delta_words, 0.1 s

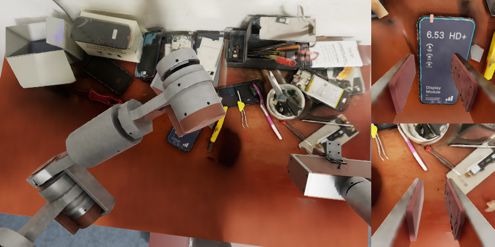R 249 519 -11, 3 94 35, 100 0 -10, 20. L -37 590 121, 0 100 0, 89 1 -45, 36. Camera 661, -8 99 12, 100 8 0

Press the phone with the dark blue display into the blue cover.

R right 0 close 1 L right 2 down 1 away 15 tipaway 0 close 19
